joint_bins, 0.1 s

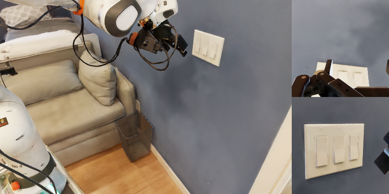R joints -6 -19 -10 -136 -1 156 -6, 571 -162 404, 61 -13 -78, 16 99 -4, 89. Camera -3 -564 655, 59 60 -55, 69 -72 -4

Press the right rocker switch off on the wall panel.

127 135 127 130 132 140 128 255
